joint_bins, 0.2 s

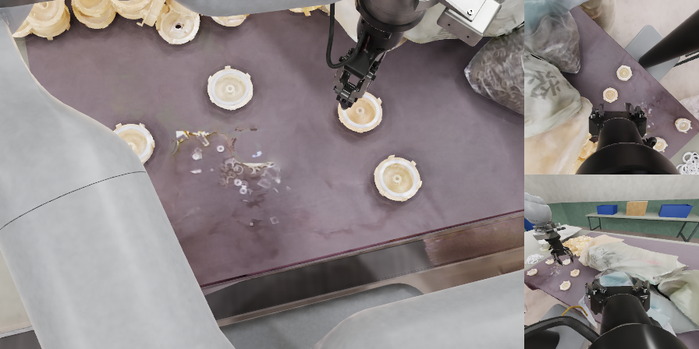R joints -131 51 109 124 49 -35 -53, 300 -428 234, 73 34 -59, 41 -91 -2, 88. L joints 138 79 -100 -97 -23 32 67, 389 -62 93, 0 0 -100, -68 73 0, 59. Camera 49 193 844, 32 -14 -94, -25 -97 6

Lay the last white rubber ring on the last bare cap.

128 128 128 128 128 128 128 255 119 125 133 123 119 125 125 173
